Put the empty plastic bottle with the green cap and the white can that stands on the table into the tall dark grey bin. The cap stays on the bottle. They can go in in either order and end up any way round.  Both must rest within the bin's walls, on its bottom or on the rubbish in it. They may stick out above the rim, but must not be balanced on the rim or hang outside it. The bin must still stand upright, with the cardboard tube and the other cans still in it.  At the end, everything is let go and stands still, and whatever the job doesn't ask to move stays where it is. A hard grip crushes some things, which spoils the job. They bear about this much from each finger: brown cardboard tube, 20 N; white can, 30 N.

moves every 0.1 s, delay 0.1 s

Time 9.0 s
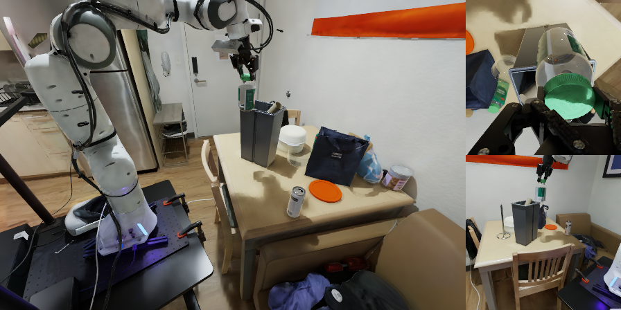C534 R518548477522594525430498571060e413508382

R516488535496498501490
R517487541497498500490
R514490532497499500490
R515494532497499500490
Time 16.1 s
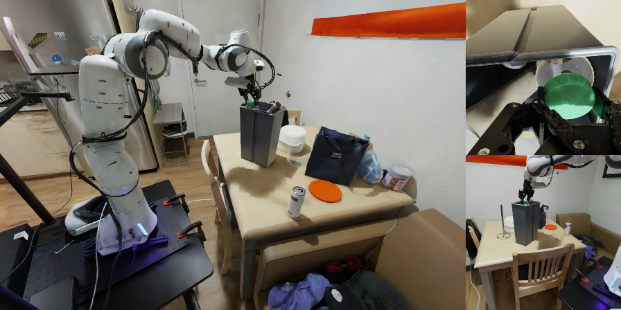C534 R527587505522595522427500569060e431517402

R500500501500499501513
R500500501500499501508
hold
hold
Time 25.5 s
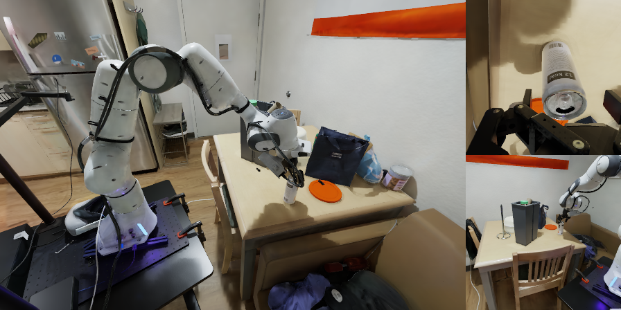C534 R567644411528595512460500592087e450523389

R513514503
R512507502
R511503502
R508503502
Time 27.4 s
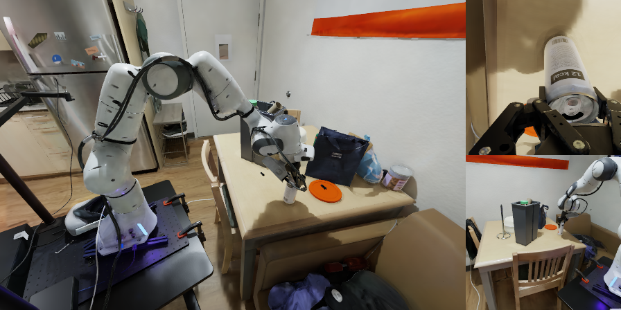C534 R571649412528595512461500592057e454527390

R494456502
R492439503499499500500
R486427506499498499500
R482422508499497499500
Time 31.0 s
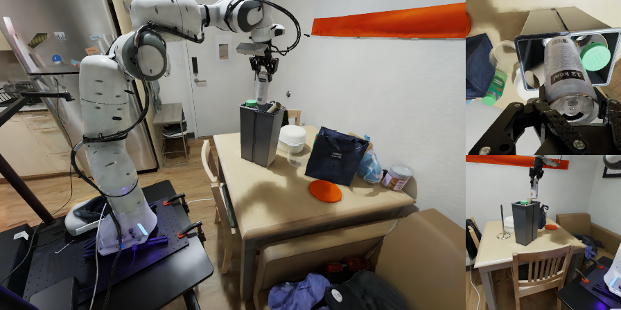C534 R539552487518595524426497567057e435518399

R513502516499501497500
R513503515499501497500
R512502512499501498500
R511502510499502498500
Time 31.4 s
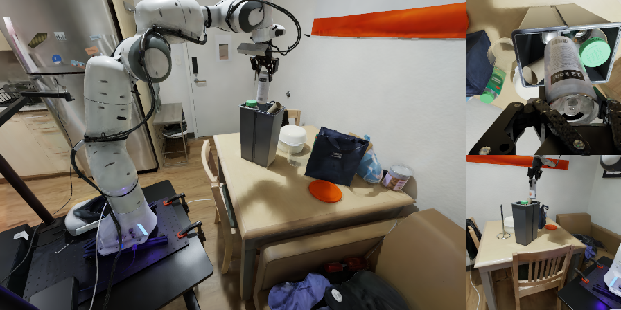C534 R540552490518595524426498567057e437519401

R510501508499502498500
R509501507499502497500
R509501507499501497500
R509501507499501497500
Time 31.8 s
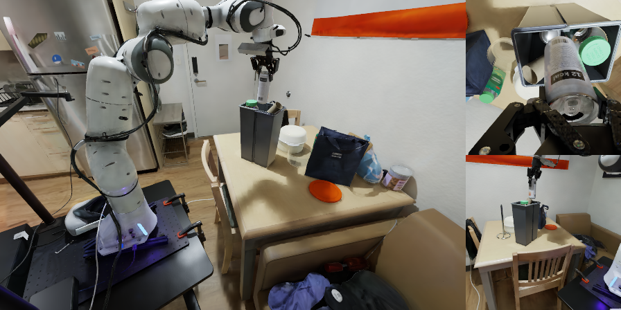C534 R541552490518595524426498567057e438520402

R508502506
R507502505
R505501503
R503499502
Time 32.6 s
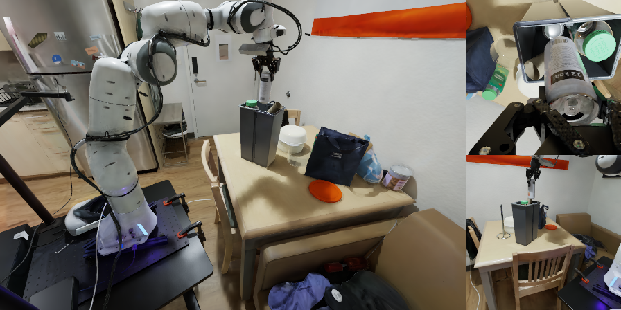C534 R543552492521595523426500568057e439522404

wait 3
R499501499
R503511500
R506520501
R505534500
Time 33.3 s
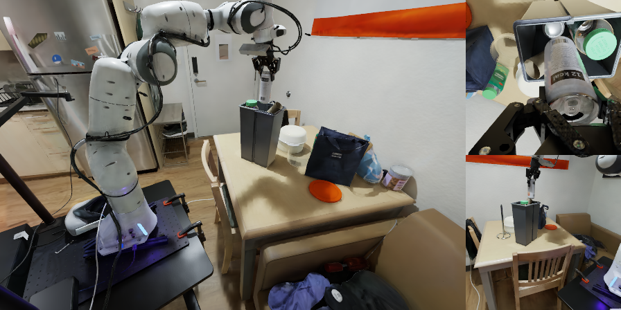C534 R543553492521595523427500568057e439522404

R503544499
R500542498
R496540495
R494533494
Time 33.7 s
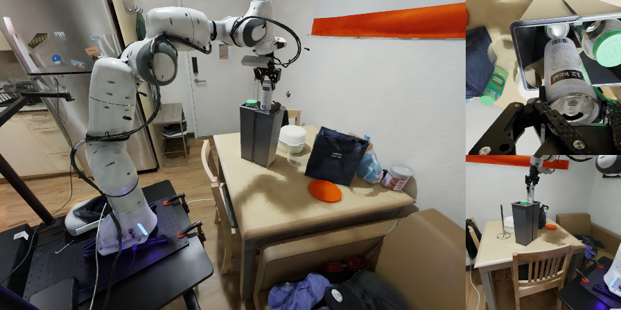C534 R546566494521595523427500568057e439522403

R492527493
R491522492
R491515492
R491512493
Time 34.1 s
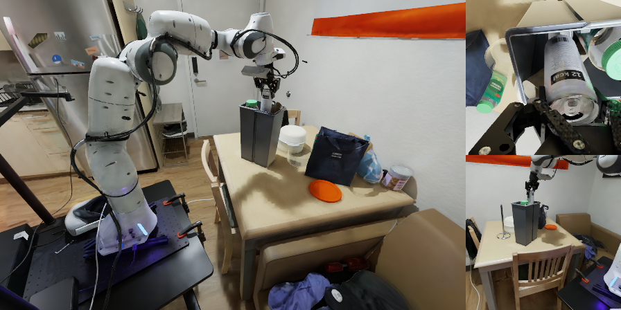C534 R546574494521595523427500569057e439521403

R492510493
R492509494
R493509494
R493508495
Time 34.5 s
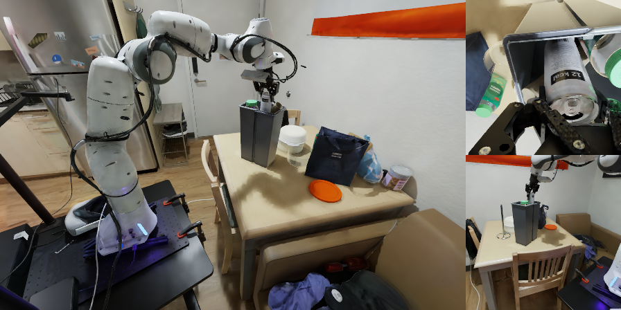C534 R546578493521595523427500569057e438521402

R493508495
R493506495
R493503495
R493500495
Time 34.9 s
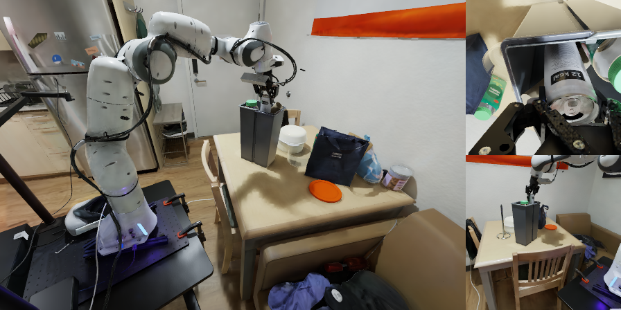C534 R546581493521595522428500569057e438520402

R493498495
R494498496
R494498496
R496499498
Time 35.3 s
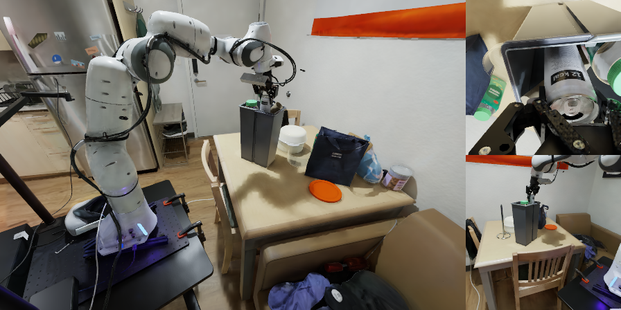C534 R545581492521595522427500568057e437520402

R498500499
hold
hold
hold
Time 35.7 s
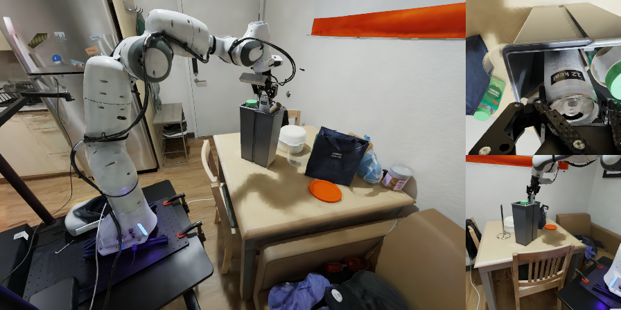C534 R544580491521595522426501568057e436519401

hold
hold
hold
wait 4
R501500501500500500513
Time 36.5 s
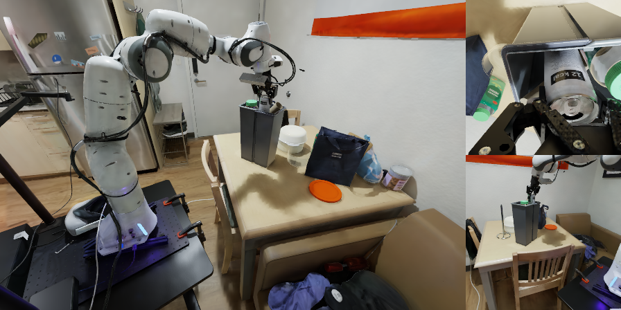C534 R544580492521595523426500568057e436519401

R501500501500500500513
R501500501500500500511
hold
hold
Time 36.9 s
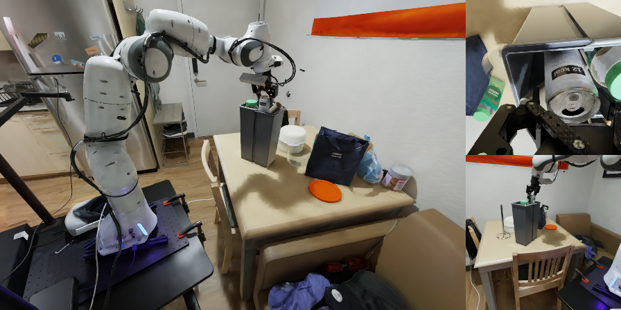C534 R544580492521595523426500568070e436519401

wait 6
R500490501
R500479501
R499461499
R496448497
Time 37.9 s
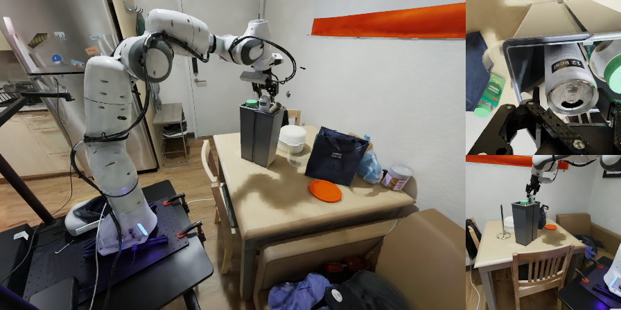C534 R545577492522595524426500568070e436519401

R485447487498501502518
R473451477498501502518
R472468476498501502515
R474480478498501502506
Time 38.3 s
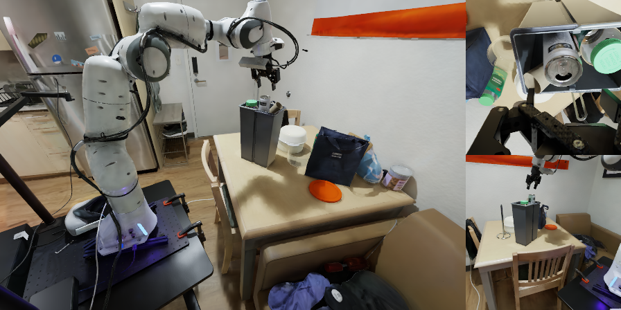C534 R543562491522594524426500567084e435518400

R478491480
R480499482498501502500
R481501483498501502500
R481500483
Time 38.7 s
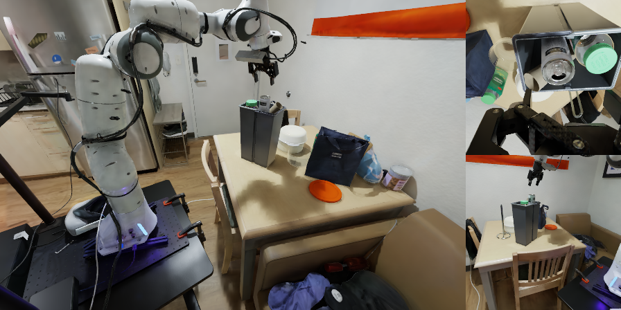C534 R539558488522595524426500567087e432516397

R483499484
R485499486
R486500488
R488501489
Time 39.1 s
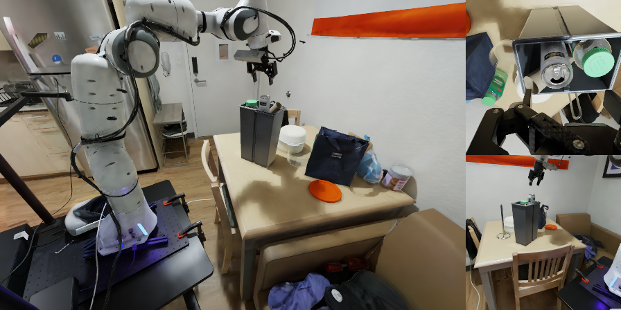C534 R537557487522595524426500567087e430515396

R489502489
R489502489
R490501490
R492500492
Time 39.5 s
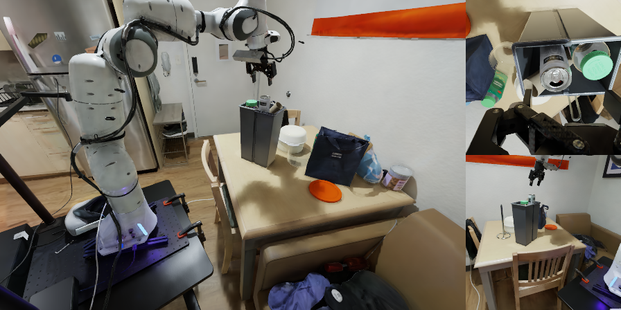C534 R536557486521595524426500567087e430514395

R496500495
R499500497
hold
R502501501
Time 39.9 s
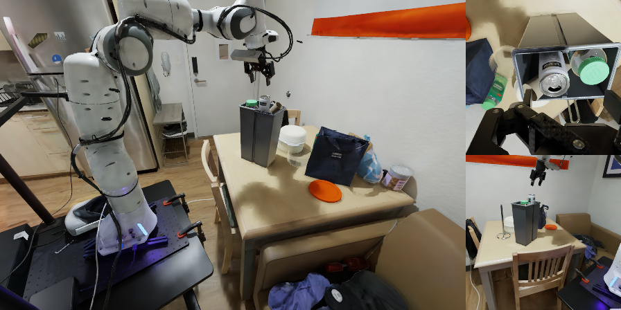C534 R534557484520595523426499567087e428513393

R503501501
R503500501
R503500501
R503500501
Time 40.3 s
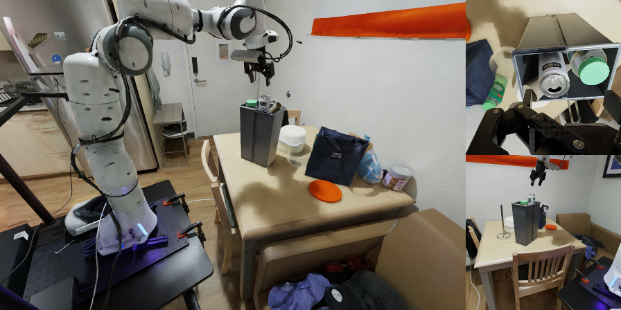C534 R534557484520595523426499568087e428513393

R503500501
R503500501
R502500502
R502500502
R502500502
R502500502
R502499502
R502499502
R501499502
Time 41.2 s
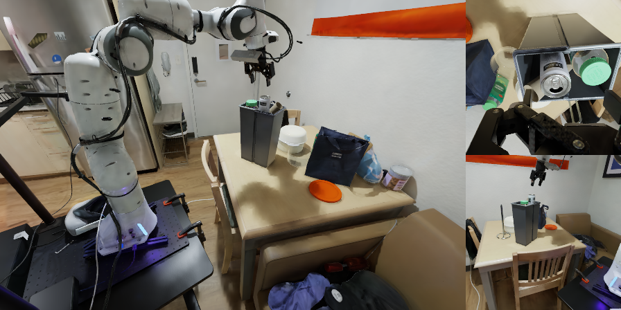C534 R534558484521595523426500568087e428513394

hold
hold
hold
hold
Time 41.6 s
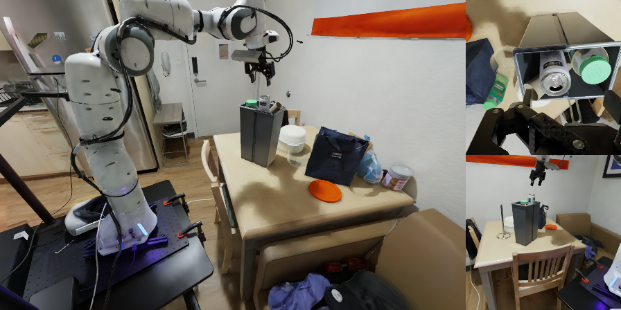C534 R535557484521595523426500568087e428513394

hold
hold
hold
hold
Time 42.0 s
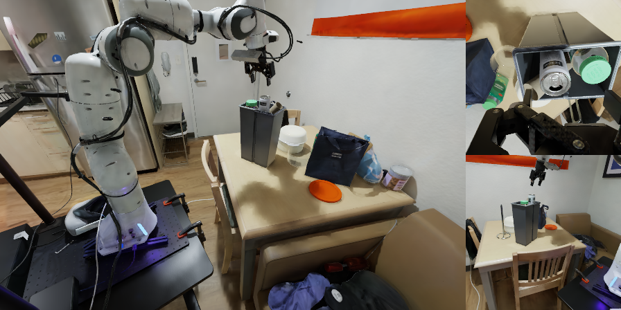C534 R535557484521595523426500568087e428513394

done
